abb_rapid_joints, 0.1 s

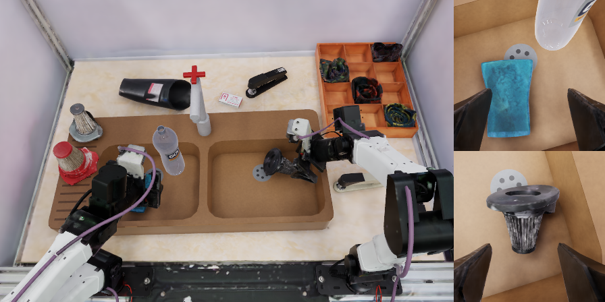R joints 5 86 47 -25 -46 -60, 296 -175 76, 23 75 -62, 96 -26 4, 74. L joints -23 38 19 -15 -8 -4, 233 228 97, 81 -20 -55, -25 -97 -1, 83. Camera -167 -31 964, 49 4 -87, 0 -100 -5
T_ROB_R: MoveAbsJ [5.4,85.9,46.7,-24.8,-46.1,-59.9], vmax, fine, tool0;
T_ROB_R: g_MoveTo 73.9;
T_ROB_L: MoveAbsJ [-22.7,37.6,18.7,-14.9,-7.6,-4.0], vmax, fine, tool0;
T_ROB_L: g_MoveTo 82.9;

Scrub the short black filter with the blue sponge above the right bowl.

T_ROB_R: MoveAbsJ [6.5,83.4,41.7,-12.8,-44.7,-55.8], vmax, fine, tool0;
T_ROB_R: g_MoveTo 74.7;
T_ROB_L: MoveAbsJ [-16.3,43.8,24.8,-29.2,-2.3,-2.9], vmax, fine, tool0;
T_ROB_L: g_MoveTo 83.1;
